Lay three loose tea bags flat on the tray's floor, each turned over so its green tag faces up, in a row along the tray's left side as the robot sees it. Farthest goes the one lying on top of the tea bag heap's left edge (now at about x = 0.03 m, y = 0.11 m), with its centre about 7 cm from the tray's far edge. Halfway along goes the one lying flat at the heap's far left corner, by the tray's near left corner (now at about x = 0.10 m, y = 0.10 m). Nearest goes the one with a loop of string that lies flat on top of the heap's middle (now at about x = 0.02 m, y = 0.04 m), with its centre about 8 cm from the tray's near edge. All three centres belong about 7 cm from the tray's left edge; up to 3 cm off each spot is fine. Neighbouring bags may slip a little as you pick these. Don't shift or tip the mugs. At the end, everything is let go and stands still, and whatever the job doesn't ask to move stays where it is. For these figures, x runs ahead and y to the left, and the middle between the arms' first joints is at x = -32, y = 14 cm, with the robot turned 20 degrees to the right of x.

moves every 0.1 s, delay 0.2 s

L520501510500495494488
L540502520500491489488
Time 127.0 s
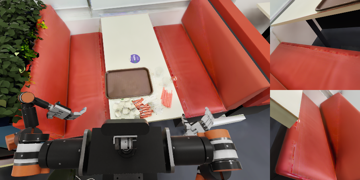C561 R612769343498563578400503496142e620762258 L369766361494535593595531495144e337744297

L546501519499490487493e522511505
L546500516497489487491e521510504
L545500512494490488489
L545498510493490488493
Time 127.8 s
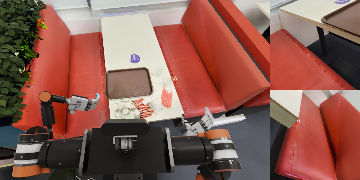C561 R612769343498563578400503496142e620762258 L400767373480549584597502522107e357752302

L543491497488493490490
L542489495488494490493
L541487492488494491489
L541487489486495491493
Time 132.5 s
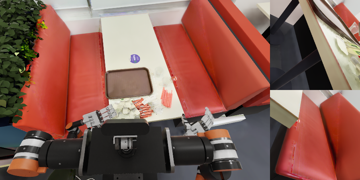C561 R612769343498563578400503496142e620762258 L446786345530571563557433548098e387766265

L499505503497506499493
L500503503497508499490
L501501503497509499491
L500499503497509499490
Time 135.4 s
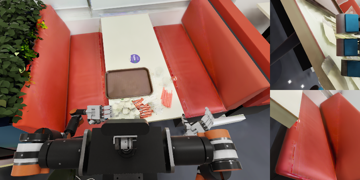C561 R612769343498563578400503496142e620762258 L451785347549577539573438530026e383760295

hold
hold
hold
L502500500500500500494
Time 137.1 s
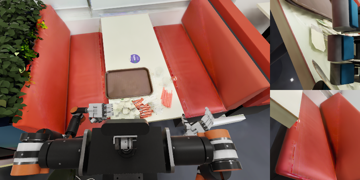C561 R612769343498563578400503496142e620762258 L456777348545581538575442534000e386761291

L503496503499496503500
hold
hold
hold
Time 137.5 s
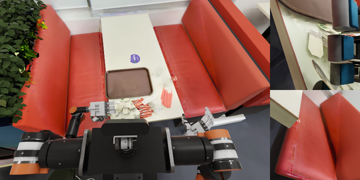C561 R612769343498563578400503496142e620762258 L457775349537585539576449540000e387763287

hold
L500496515499495503500
L500492531498491507500
L499490544498487509500
L499488553498483510500
L499489554497482510500
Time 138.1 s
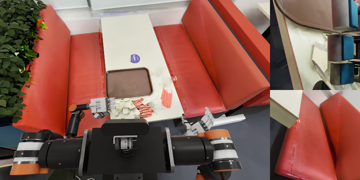C561 R612769343498563578400503496142e620762258 L457773359526588540575455549000e388762290

L499490553497482509500
L499491553496482508500
L500492552496482508500
L500494552496482508500
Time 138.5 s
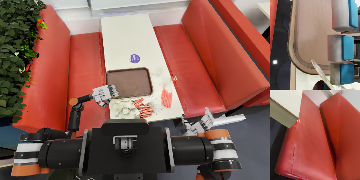C561 R612769343498563578400503496142e620762258 L455769382502593538563470571000e393758297

L500495551495482507500
L500495551495481506500
L500496551495481506500e511475528
L501498550494482506500e509470530
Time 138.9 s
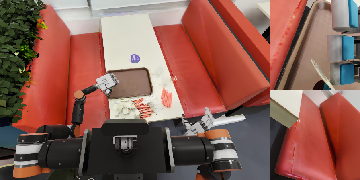C561 R612769343498563578400503496142e620762258 L454768402484594529546481587000e399752306

L500500550494482506500
L501504540495485504500
L501509530496489502500
L501505515498495501500e501483512
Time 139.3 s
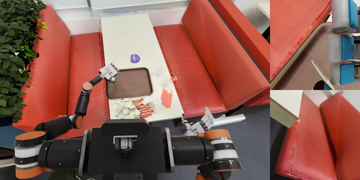C561 R612769343498563578400503496142e620762258 L453768426468594511517494598000e405738319

L502499502e495496504
hold
hold
hold
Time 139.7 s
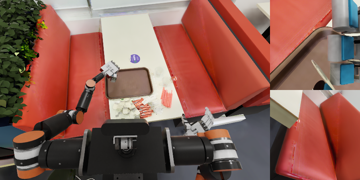C561 R612769343498563578400503496142e620762258 L453770432466594507511497599000e407731324

hold
L499507504499498498500
L497514507499496497500
L499515505498496497500
L500515504498498498500
L500511502
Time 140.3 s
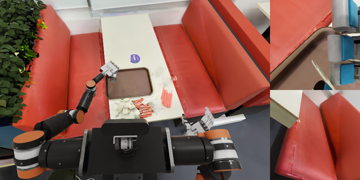C561 R612769343498563578400503496142e620762258 L452774434468595505507497600000e408729325

L501509500
L501506500
L501502500
L500501502500499500514e496496503
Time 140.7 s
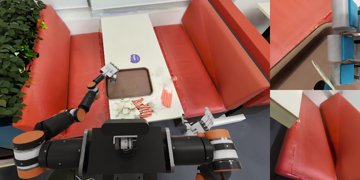C561 R612769343498563578400503496142e620762258 L451779435469595503506498600000e410726326

L501500503500499500509e497493505
L497500505500500500505
L492501507
L495499508502500499500
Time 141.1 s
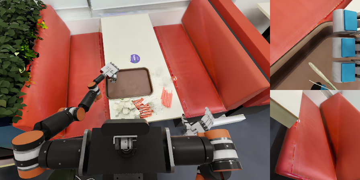C561 R612769343498563578400503496142e620762258 L452779435469595503505498600009e410724327

L500500500500500500500
L500500500500500500500
L496500504502501502500
hold
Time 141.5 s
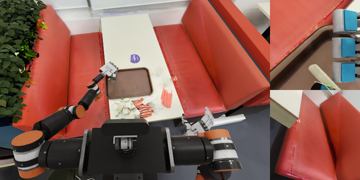C561 R612769343498563578400503496142e620762258 L449780437469595504505497600009e410721329

hold
hold
hold
L501500502501499499500
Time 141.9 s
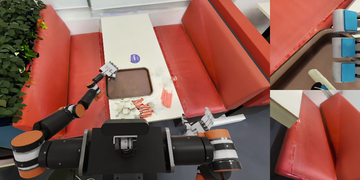C561 R612769343498563578400503496142e620762258 L449779438468595505506497600009e410719330

L503499504502499498500
L504497505509500497507
L502494507517500497507
L502497502510500499524
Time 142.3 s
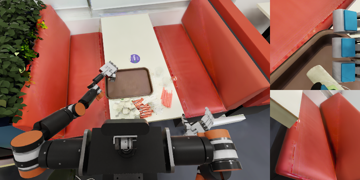C561 R612769343498563578400503496142e620762258 L449779440469595510505491600011e412718330

L503496499501499499521
L502490500503500500524
L502487499507500499516e499518488
L501483499504500500513e495518489
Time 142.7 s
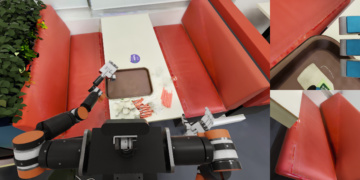C561 R612769343498563578400503496142e620762258 L450777441470593521504480598034e415723326

L501480499501501500507
L499487501
L499498500
hold
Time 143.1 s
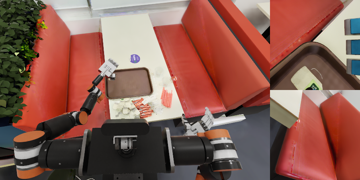C561 R612769343498563578400503496142e620762258 L451769441472592526505474597053e414729322

hold
hold
L499494487500504499505
L497488474501508497505
L494491461503512497508
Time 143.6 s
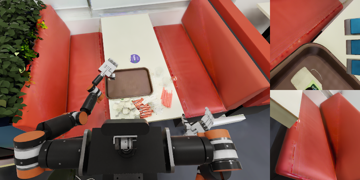C561 R612769343498563578400503496142e620762258 L451767439473593527506474596054e411732321

L493491452503515495507
L492495448502516495509e452531477
L493497448501516494507e458524477
L493500448501516494510
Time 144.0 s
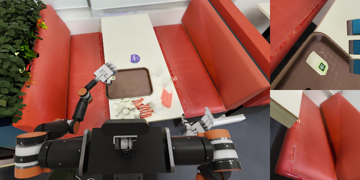C561 R612769343498563578400503496142e620762258 L450762425484593533519470594061e398747312

L493501448501516493508
L493503447500516493509
L493504448499516493507
L494505448499516493509
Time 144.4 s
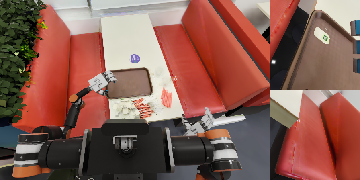C561 R612769343498563578400503496142e620762258 L448761398505593536541465584074e382756301

L494506449499516493507
L494508452498516494509
L495509456498514495507
L496507465499511496506
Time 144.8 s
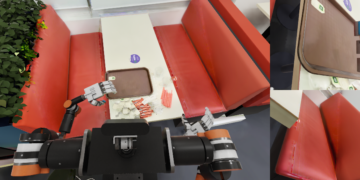C561 R612769343498563578400503496142e620762258 L447763376524592531557460572084e374760293

L497506473499509497500
L499504487499504498500
L500502498
hold
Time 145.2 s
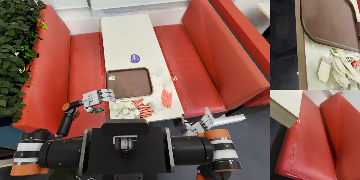C561 R612769343498563578400503496142e620762258 L446766362534591526565458563090e370761290

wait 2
L502503501505498500500
L504507502509495500500
L506513502512493499500
L507516503515491498500
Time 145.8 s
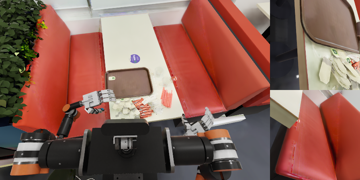C561 R612769343498563578400503496142e620762258 L446766362534589529564455563090e371761288

L507519502514491498500
L507522502514491498500
L506523501511492499500
L505524500507494499500
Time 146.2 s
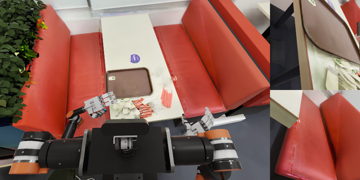C561 R612769343498563578400503496142e620762258 L449774364528578556554439558090e378764279

L503521500503497499500
L501517500501499499500
L500512500
L500509500
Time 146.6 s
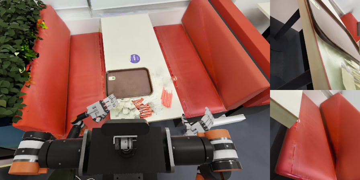C561 R612769343498563578400503496142e620762258 L450783365524572565550434556090e384765276

L498507500
L496506500499502500500
L493504499499504500496
L492501500499505500500
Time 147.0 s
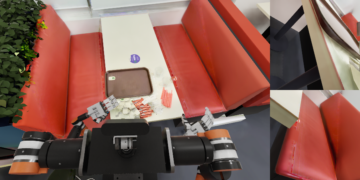C561 R612769343498563578400503496142e620762258 L450787365524572565549433555090e384765278

L491499498499506499492
L491498496499506499500
L492499493498506500496
L493500491498507500495
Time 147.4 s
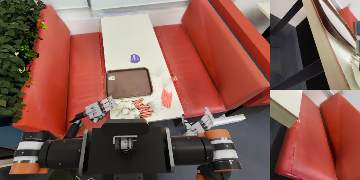C561 R612769343498563578400503496142e620762258 L446788364531573562553433552082e380763283

L495500490499506500496
L496501490499505500500
L498501488499505499496
L498500487499505499500
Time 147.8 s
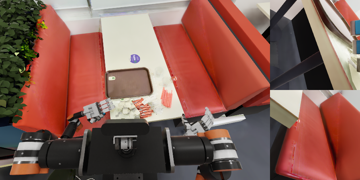C561 R612769343498563578400503496142e620762258 L444787360537574557557434548073e376763286

L499499486499505500500
L499499487499505500500
L500500492
hold
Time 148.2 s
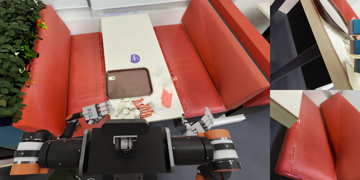C561 R612769343498563578400503496142e620762258 L443787354542574553560434545067e375762286

hold
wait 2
L503496501
L506492501
L511494500
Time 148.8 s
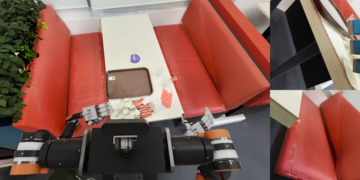C561 R612769343498563578400503496142e620762258 L444787353542574552561434544066e374762286

L514497500
L506502499
L498507499
L492506499
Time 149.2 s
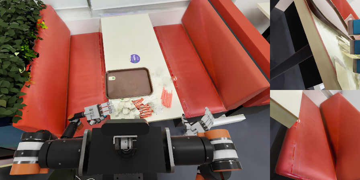C561 R612769343498563578400503496142e620762258 L448785353542574552561434544066e376763285

L489504498
L488503498
L488501499
L499497500499502501484
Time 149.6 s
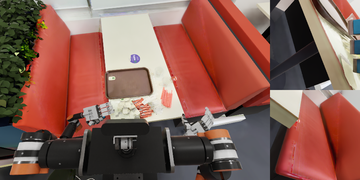C561 R612769343498563578400503496142e620762258 L444787352543574552561434544067e375762285

L510494502499504502484
L514494502499504502491
L514495502499504502488
L512496502499505502490
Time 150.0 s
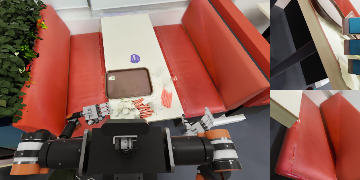C561 R612769343498563578400503496142e620762258 L445786352543576549564436543045e374762287

L510497503499504502491
L509498502500502501491
L508499501500501500493
L504500501
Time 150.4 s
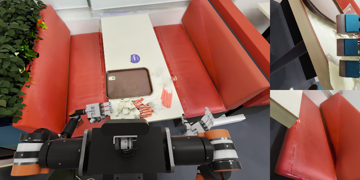C561 R612769343498563578400503496142e620762258 L450784353544578545568438540025e376760291

hold
hold
hold
L503500500500500500494
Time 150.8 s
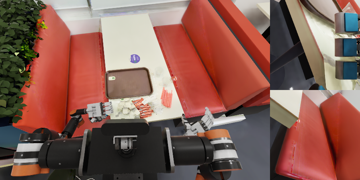C561 R612769343498563578400503496142e620762258 L452784354544578545568438540017e377760293

L505500501500500500494
L503499500500500500495
L500499500
L499498500500500500495
L500497500
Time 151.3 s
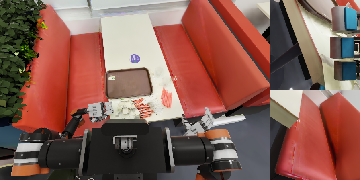C561 R612769343498563578400503496142e620762258 L453784354544577545568438539006e378760293

L500497500
L499496500
L500491501500499501500
L501487502
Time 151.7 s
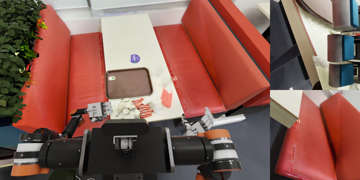C561 R612769343498563578400503496142e620762258 L453783354544578545568438539000e378760292

L502484504498497503500
L503482508497495505500
L504484509497494506500
L504487510496493507500
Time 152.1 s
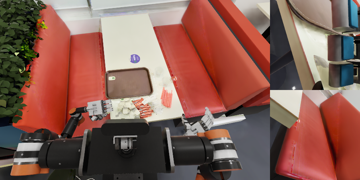C561 R612769343498563578400503496142e620762258 L454777355540580544569442544000e376761289

L502493506498496504500
hold
hold
hold
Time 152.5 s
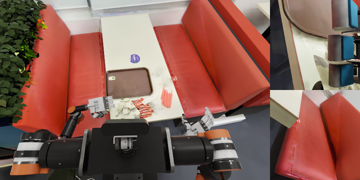C561 R612769343498563578400503496142e620762258 L455772358531585543569449551000e376762287

L499495510499496504500
L499491520498493508500
L498488529497489512500
L498486535496487514500
L498487537496486513500
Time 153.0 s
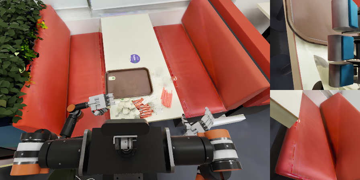C561 R612769343498563578400503496142e620762258 L454770365520589542569457558000e375761289

L498488538496486513500
L498490538496486513500
L498493538496485513500
L498495539495485513500
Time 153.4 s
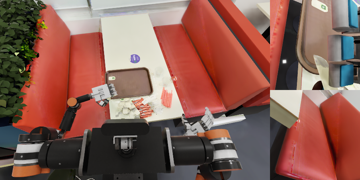C561 R612769343498563578400503496142e620762258 L453766378496593536563475574000e374757298

L498497540494485513500
L498501540494485512500e528477529
L498504540493486511500e534476526
L499510534493487509500
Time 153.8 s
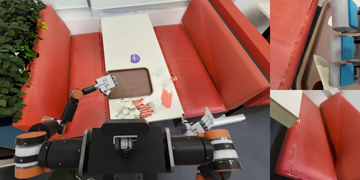C561 R612769343498563578400503496142e620762258 L451765395470593521546494588000e377748312

L500514529494489507500
L501517519496493504500
L501516511498496502500
L500515505
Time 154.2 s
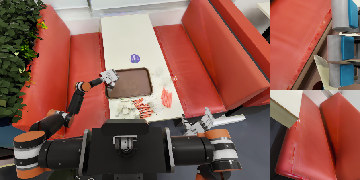C561 R612769343498563578400503496142e620762258 L449771411454589503527510596000e390739322

L500511502
L500507500
L501503499
L502503502500500501514
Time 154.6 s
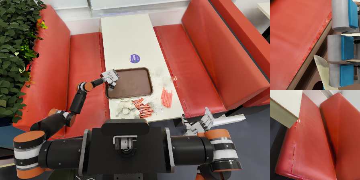C561 R612769343498563578400503496142e620762258 L449776413453588501524512596000e392738322

L503503505500500501509
L504504505500500500506
L503506505
L504504506
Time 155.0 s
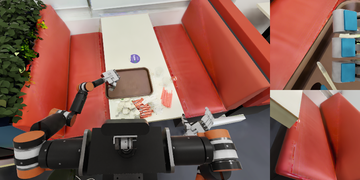C561 R612769343498563578400503496142e620762258 L450778414452588501524512596009e394736323

L505501508
L506499510502500499500
L507498511503500498500e503493504
L506498509504499498507e501497501
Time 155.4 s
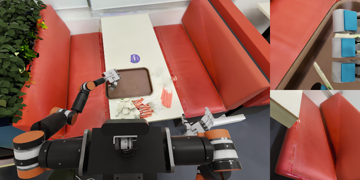C561 R612769343498563578400503496142e620762258 L452780418452588502524511596010e396734324

L505497509506500498507
L506496507508500497523
L506494506510499497521
L504491502509500497524
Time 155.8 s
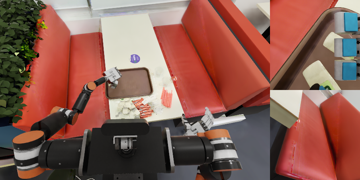C561 R612769343498563578400503496142e620762258 L453779422454589508524504597015e397733324

L502488499508500497516
L500484500505500499513
L501480499501500499508
L500486501e491495507
